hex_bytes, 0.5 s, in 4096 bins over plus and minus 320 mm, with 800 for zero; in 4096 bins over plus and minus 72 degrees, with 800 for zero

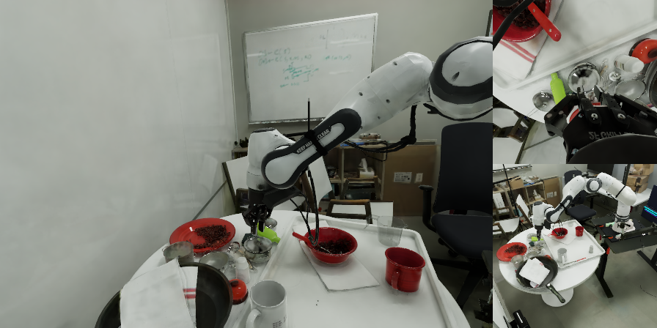R 11 411 722, -10 99 9, -73 -1 -68, 27. Camera 512, -2 24 97, 100 7 0

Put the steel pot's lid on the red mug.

7FF802804800800800AAE
